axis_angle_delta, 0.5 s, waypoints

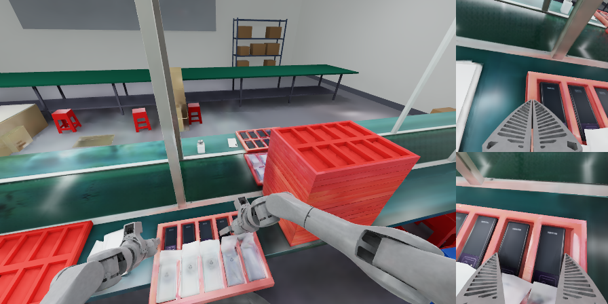R 404 -18 28, 39 26 -89, 38 -92 -10, 120. L 341 317 44, 66 -5 -75, 19 -96 22, 0. Base. Camera -111 25 806, 83 -2 -55, -1 -100 1

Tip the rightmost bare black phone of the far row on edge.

right position: -0.2 0.9 0.0; rotation: -0.83 0.56 -0.06 0.1; gripper: 12.0
left position: -1.0 -0.1 -1.0; rotation: 0.15 0.98 -0.11 1.9
base: 0.0 0.0 0.0
